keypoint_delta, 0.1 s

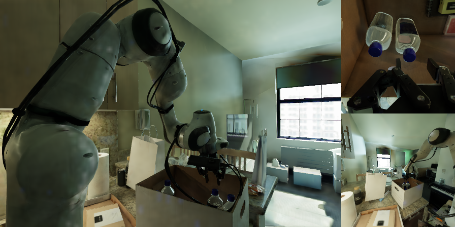R 193 315 780, 18 94 28, -85 1 53, 51. Camera 547, 0 0 100, 100 1 0

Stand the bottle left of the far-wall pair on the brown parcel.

R510539514505500498497500503
